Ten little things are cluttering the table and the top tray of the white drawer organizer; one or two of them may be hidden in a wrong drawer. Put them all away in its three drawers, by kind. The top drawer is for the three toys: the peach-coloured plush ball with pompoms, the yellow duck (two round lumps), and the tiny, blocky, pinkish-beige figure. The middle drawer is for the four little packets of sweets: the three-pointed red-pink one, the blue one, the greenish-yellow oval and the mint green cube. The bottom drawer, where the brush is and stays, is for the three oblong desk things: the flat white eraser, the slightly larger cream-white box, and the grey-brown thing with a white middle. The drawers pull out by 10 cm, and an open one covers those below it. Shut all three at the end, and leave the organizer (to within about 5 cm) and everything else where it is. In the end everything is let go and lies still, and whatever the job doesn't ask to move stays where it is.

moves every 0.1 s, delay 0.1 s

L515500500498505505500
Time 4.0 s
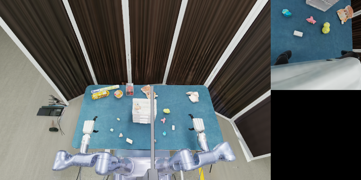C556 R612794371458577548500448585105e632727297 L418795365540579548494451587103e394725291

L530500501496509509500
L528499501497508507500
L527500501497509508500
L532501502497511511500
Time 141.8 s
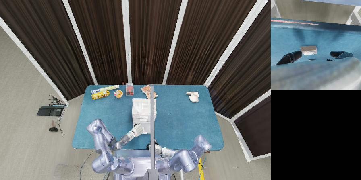C556 R536838336493582557401500489062e613754316 L499819359475594522588512547019e436733343

L515506526508515508490
L513511525508516508490
L509518518506514506490
L508522514505511504490
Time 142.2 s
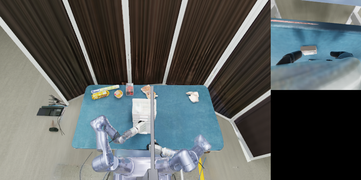C556 R536838336493582557401500489062e613754316 L505823372472587540595518527019e443729346

L504525505503506503490
L501526499
L500523496
L499519498
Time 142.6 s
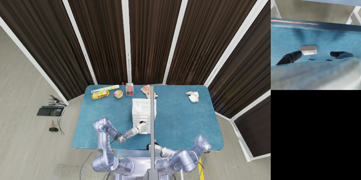C556 R536838336493582557401500489062e613754316 L506831373472585544595520523019e445735345

L500511498499500500527
L500504497499500500527
L500501498499500500516e496502498
L500501499499500500505
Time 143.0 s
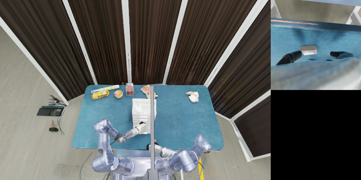C556 R536838336493582557401500489062e613754316 L506835373472585544595520523034e446738344

hold
hold
hold
L500491500
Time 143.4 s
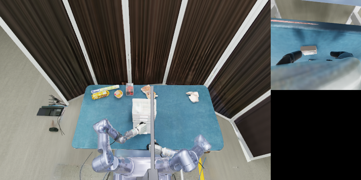C556 R536838336493582557401500489062e613754316 L506835373472586543595520522035e445737344

L500483500
L501473501
L500468501
L500480502
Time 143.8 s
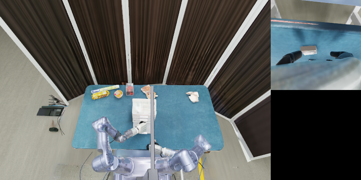C556 R536838336493582557401500489062e613754316 L506827372472586543595520522035e444732346

L500494502
hold
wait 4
R506503511
R513507522
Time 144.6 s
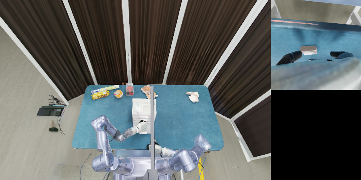C556 R537838337493582556401499489062e613754316 L506824373472586543595520522035e442728346

R511508521 L486501497500500499506
R506509514 L471501494500500499506
R501505505 L476502496
R499504502 L478500498501500500506
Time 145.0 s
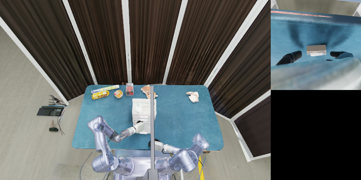C556 R541842344494582557401500489062e611755318 L499824372472586543595520522037e436728344

R498506500 L470499496500500500506
R499506500 L470501498500499501505
R499502499499500500485 L472499498500500500507
R500500499499500499485 L468498497500500500507
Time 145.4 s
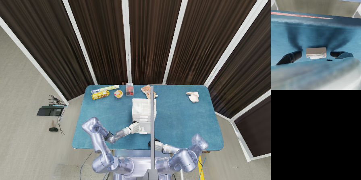C556 R540844344493582557401500489060e610756318 L488823370473586544596519522041e428725341

R501500500500500499493 L469499499500500501505
L471498498500500500507
L465497500501500501507
L469498500500500501505
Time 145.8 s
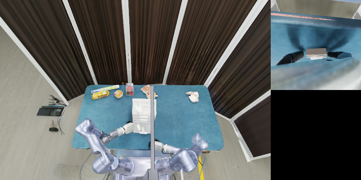C556 R540844344494582557401500489052e610756318 L477822370473586544596519522045e421722337

R500501501 L470496501500500501506
R500502501 L468495501500500501506
L469496502
R499501500500500500460 L485498501
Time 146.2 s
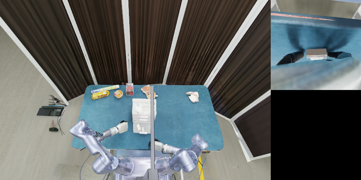C556 R540844344494582557401500489052e610756318 L463820371472586543595520523048e416717333

R499500500500500500460 L496499500
R500500500500500500462
R500500500500500500462
R500500500500500500462
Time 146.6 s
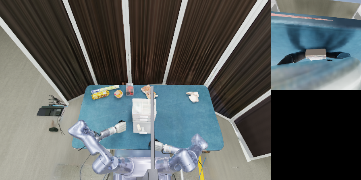C556 R540844344494582557401500489042e610756318 L462820371471585544595520522048e415716333

R500492500
R500485500
R501488501
R502491501
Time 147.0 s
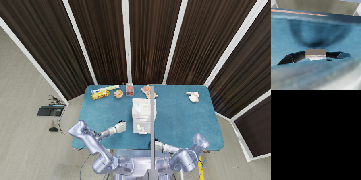C556 R540840344494582557401500489042e611753319 L462820371472585543595520522049e415716333

R501490501
R501490501
R501492501
R501493501
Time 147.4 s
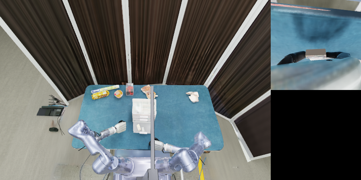C556 R540837344494582557401500489042e613750320 L462820371472585543595520523049e415716332

R500493501
R500493500
R500493500
R501496501
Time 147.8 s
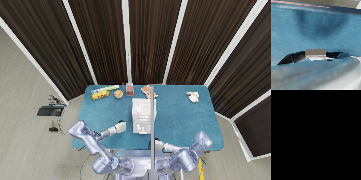C556 R540834344494582557401500489042e614748320 L462820371472586543595520523049e415716332

hold
hold
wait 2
R492485516500504499490
R483470532500509499490
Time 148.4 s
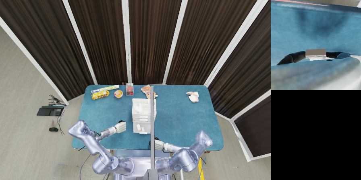C556 R539832345495582557401501490042e615747321 L462820371472586543595520523049e415716332

R483473537501510499490
R487486531500509498490
R487490529499509498490
R491493518499506499490
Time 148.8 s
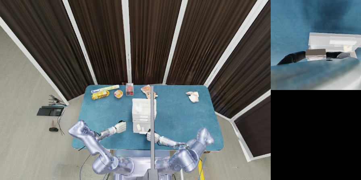C556 R532822361506581558400504505042e614743324 L462820371472586543595520523049e415716332

R490501518499506499490
R488506526499508498490
R484505531499509499490
R490504517499506499490
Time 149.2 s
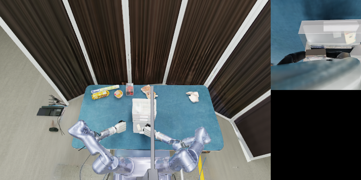C556 R529822370513581558401506514042e611746326 L462820371472586543595520523049e415716332

R492512512499506499490
R492522516499507498490
R493524511499507499490
R496523502500506499490
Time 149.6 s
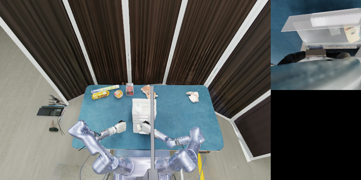C556 R526829376520581555403509523042e605752327 L462820371472586543595520523049e415716332

R498522498500505499490
R499520497499504499490
R500510498499502500522
R500503499500501500522
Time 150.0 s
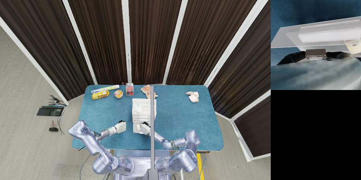C556 R525836377525581554405510529042e600759325 L462820371472586543595520523049e415716332

R501501500500500500517
R501501499500500500506
hold
hold
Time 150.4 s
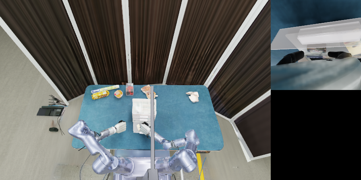C556 R525837377525581554405510529052e599759325 L462820371472586543595520523049e415716332

hold
R500492500
R500483500
R500473502
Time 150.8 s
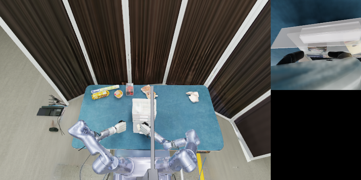C556 R525833376525580554405510529053e601757326 L462820371472586543595520523049e415716332

R501468502
R501481502
R501495502
hold
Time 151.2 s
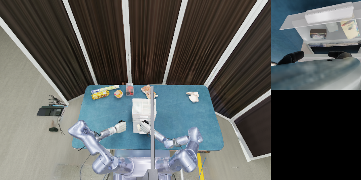C556 R525826376525580554405510529053e603753328 L462820371472586543595520523049e415716332

hold
hold
R494494487502497501500
R488489475504494501500
R488491474503494501500
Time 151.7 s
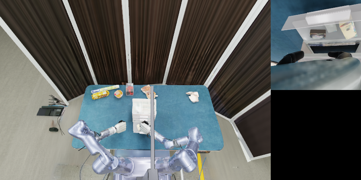C556 R523824373523579557404509527053e603753328 L462820371472586543595520523049e415716332

R486496475504493502496
R483501472506492503500
R484503473505493502500
R485509479504493502500
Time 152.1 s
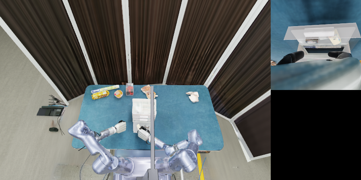C556 R517823362515576564402505517053e603757324 L462820371472586543595520523049e415716332

R487513484504494502500
R488513486504494501500
R489510489503495502500
R492510493502496501500
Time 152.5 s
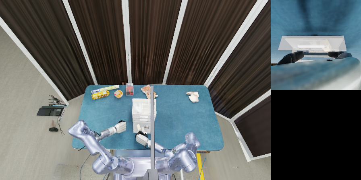C556 R512828355507572569400502508053e599762322 L462820371472586543595520523049e415716332

R494509496502497501500
R496507498
R496506498502498500500
R496506498
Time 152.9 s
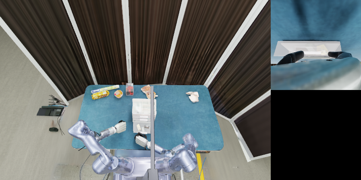C556 R510831354504571570400501505053e597764321 L462820371472586543595520523049e415716332

R496506498501498501500
R496505498501497501500
R497504498
R497501499
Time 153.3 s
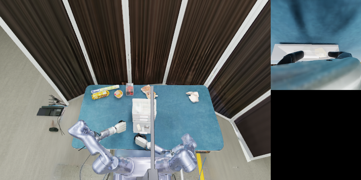C556 R509834354502570571400500503053e595766321 L462820371472586543595520523049e415716332

R498500499
hold
hold
R499500509
R499500518
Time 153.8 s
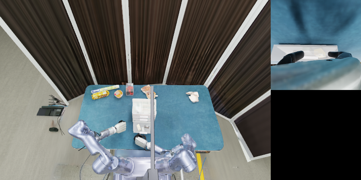C556 R508834355501570571400500502053e594765322 L462820371472586543595520523049e415716332

R501499527
R501500530
R501499533
R501498531
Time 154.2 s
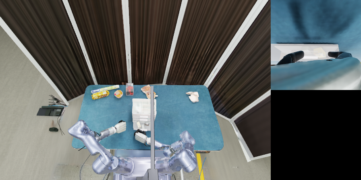C556 R509834366501571571400500502053e592763326 L462820371472586543595520523049e415716332

R500498520
R500499515
R500500515
R500499517
